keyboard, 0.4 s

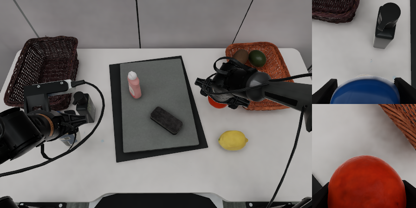R 210 602 367, 21 91 35, 87 -1 -50, 67. L -246 503 224, -13 88 46, 97 3 24, 59. Camera 688, 0 87 49, 100 0 0

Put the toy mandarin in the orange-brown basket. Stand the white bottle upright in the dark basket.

R> x40 L> r6 w1 x40
